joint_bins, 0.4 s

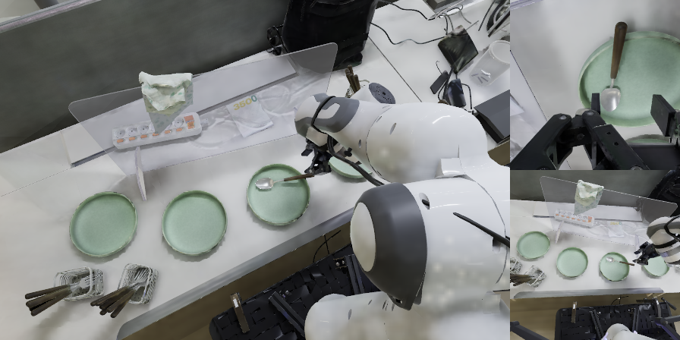R joints -27 5 2 -146 35 144 -125, 417 -143 153, 11 31 -95, -94 35 0, 54. Camera 138 173 1039, 34 -17 -92, -45 -89 0

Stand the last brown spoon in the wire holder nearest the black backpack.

125 153 130 132 147 145 104 105
